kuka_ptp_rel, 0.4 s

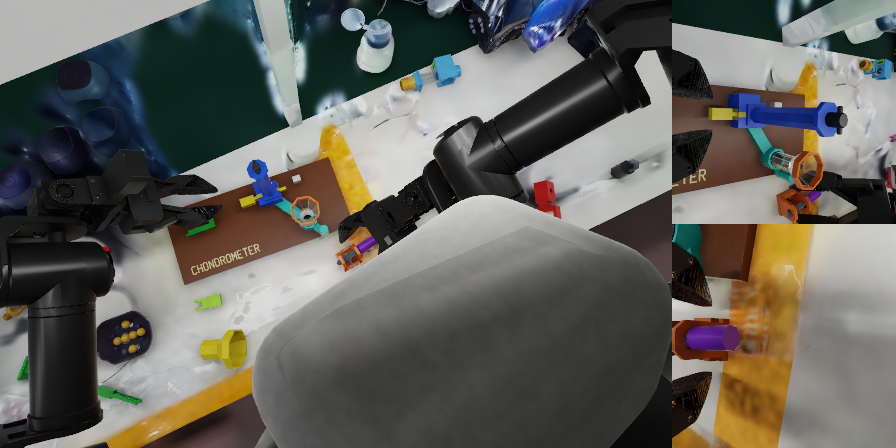R joints 91 -142 -45 -120 132 -22 -6, 240 -34 19, -12 49 -86, -97 -24 -1, 60. L joints -10 36 -11 -102 -10 20 -85, 406 169 114, 0 -70 -71, -100 -1 1, 27. Camera 145 34 873, 19 -7 -98, -34 -94 0

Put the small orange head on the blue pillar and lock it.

R: PTP_REL {A1 0.96, A2 -0.90, A3 -0.20, A4 1.06, A5 -0.02, A6 0.21, A7 0.36}
R: GRIP(60.0)
L: GRIP(28.3)
